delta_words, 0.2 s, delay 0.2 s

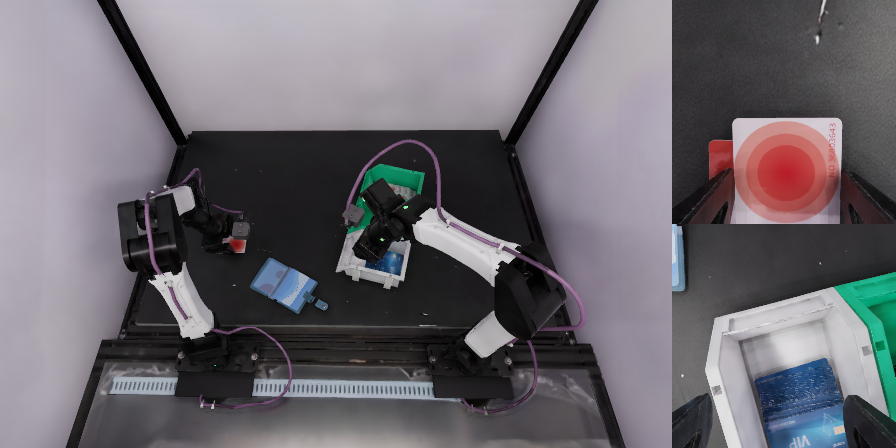R 61 830 436, -34 92 20, 51 1 86, 64. L -318 950 507, 34 94 1, 0 1 -100, 53. Camera 965, -1 86 51, 100 2 0

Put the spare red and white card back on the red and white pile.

R tipaway 0 open 1 L right 13 up 19 cw 2 close 5
